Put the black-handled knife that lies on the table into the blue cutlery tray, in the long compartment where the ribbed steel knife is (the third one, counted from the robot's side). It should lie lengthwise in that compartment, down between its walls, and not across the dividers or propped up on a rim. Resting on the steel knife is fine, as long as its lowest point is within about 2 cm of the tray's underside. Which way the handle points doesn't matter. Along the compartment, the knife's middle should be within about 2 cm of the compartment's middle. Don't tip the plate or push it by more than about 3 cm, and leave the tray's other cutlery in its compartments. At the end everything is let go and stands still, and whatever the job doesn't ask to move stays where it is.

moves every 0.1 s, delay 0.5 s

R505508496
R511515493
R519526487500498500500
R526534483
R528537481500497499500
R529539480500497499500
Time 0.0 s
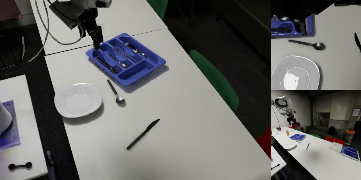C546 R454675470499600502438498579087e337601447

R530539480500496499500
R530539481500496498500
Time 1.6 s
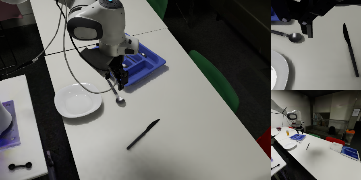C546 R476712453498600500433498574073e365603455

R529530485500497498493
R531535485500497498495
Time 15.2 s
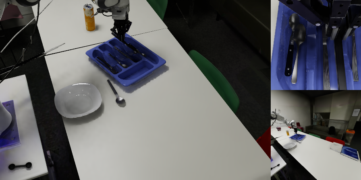C546 R478753581501600499575500566011e387645515

R500501502
hold
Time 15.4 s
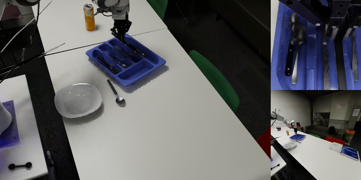C546 R478753582501600499576500565011e387646515

hold
hold
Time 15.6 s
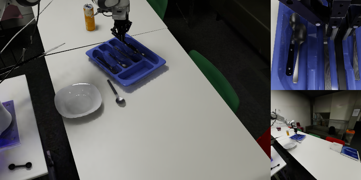C546 R478754582500600500576500565011e388646515

hold
hold
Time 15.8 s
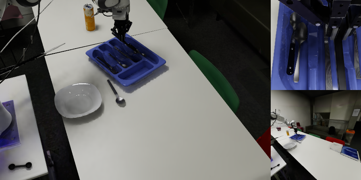C546 R478754583500600500576500565011e388647515

hold
hold
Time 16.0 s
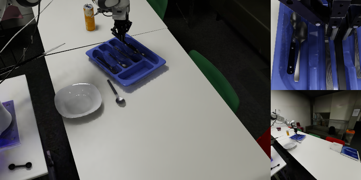C546 R478754583500600500576500565011e388647516

R498507500
R498514500
R498523501
R498531502
R499534503
R501533505
R503524506
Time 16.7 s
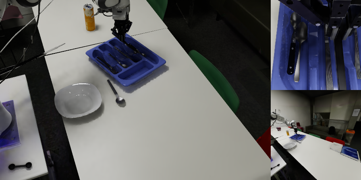C546 R478755582500600500576500565011e388648516

R504520506
R505516507
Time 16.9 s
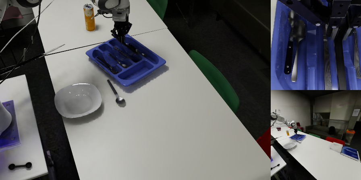C546 R477758582499600499576502565011e388649516

R505515507
R505514507
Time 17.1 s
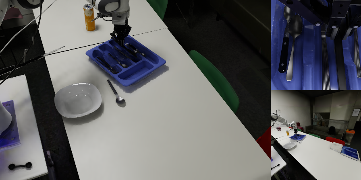C546 R476763581499600498576502565011e388651517

R505511506503500499490
R505511506503500499490
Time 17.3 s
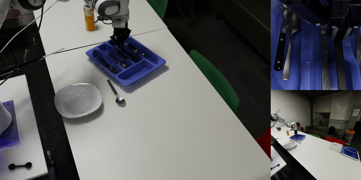C546 R476767581499600497576503565011e389653518

R505511506503500499490
R505512506503500499490
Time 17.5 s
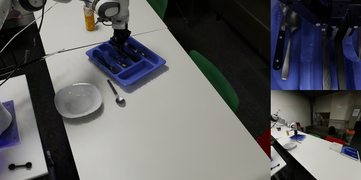C546 R476768581499600497576502565011e389654518

R504511506503500499490
R504509506503500499490
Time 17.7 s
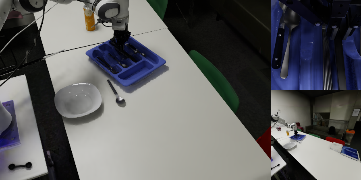C546 R476770582499600497576502565011e389655519

R505506506503500499490
R505504506503500499490
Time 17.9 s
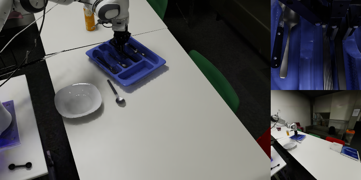C546 R476771582499600497576503565011e389656519

R505503506503500499490
R504502505503500499490
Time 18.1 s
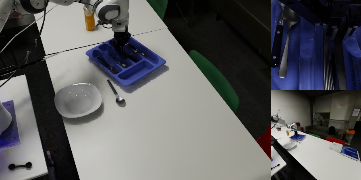C546 R476772582499600497576503565011e389657519

R504502504
R502502502
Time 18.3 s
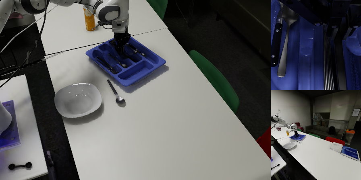C546 R476773582499600497576503565011e390657519

hold
hold
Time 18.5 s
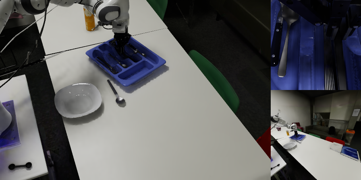C546 R476773582499600498576502565011e390658519

hold
hold
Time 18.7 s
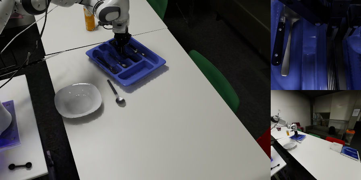C546 R477774583499600499576501565011e390658519

hold
R500499499500500500514
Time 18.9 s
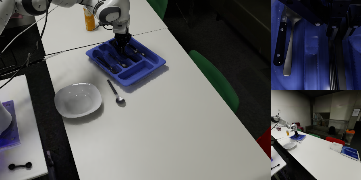C546 R477774583500600500576500565011e391658518

R500499499500500500510
R500499499500500500510
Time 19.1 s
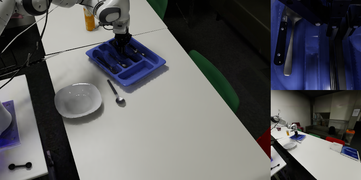C546 R477774583500600500576500565011e391658518

hold
hold
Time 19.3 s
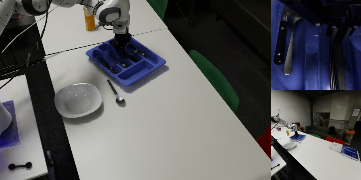C546 R477774583500600500576500565011e391658518

hold
hold
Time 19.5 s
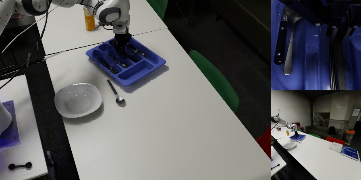C546 R477774583500600500576500565018e391658518

hold
hold
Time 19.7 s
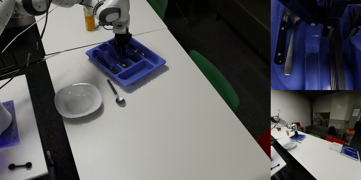C546 R477774583500600500576500565021e391658518

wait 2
R500490499
R500480499
R499466499
R498455498
R493446494499500501540
R489443489498501502540
R483446484497501502540
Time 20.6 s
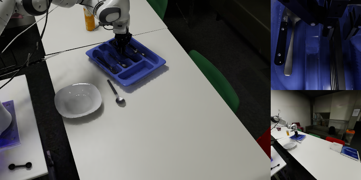C546 R478773583500600500576500565021e391657518

R478450481497501503540
R479467483497501503540
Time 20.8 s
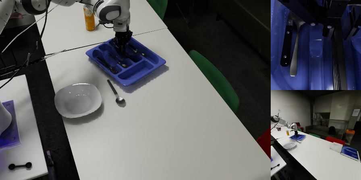C546 R479768585502600502575498566021e390655518

R481482485497502502537
R484493487497502502529
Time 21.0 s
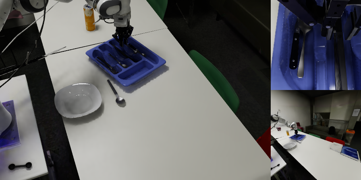C546 R480760585502600502575497566032e390651516

R487500488497502502520
R489500490497502502511
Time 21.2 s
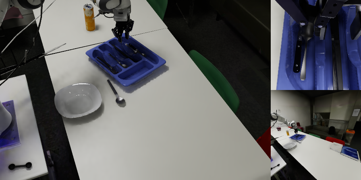C546 R479752584502600502575497566050e388647515

R491499492
R492497494
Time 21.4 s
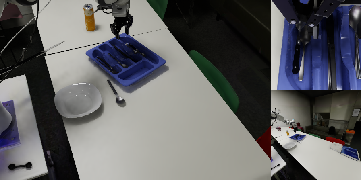C546 R478748583501600502575497566067e387643514

R494496496
R496496498
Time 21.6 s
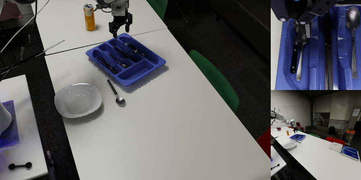C546 R477748582501600502575498566085e386642513

R498498499
hold
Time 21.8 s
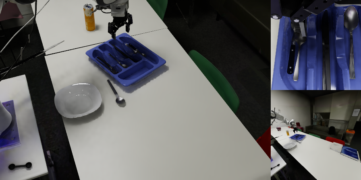C546 R476749581500600501575499566087e386642514

hold
R501502501
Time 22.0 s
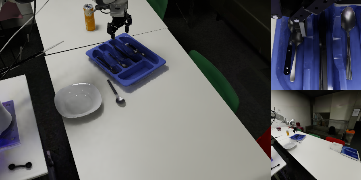C546 R475748581500600500575500566087e385641514

R501501501
R502501502
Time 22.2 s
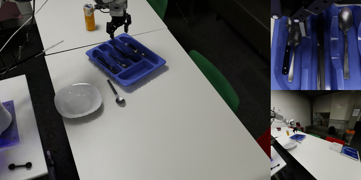C546 R474747580499600499576501565087e385641513

R502501502
R502501502
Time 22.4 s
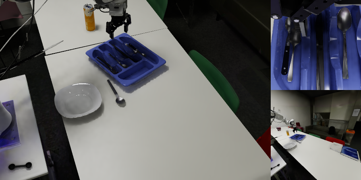C546 R474747580499600499576501565087e385640513

R502501502
R502501502
R502501502
R502501502
R502501502
R502501502
R502501502
R502501502
R502501501
R501501501
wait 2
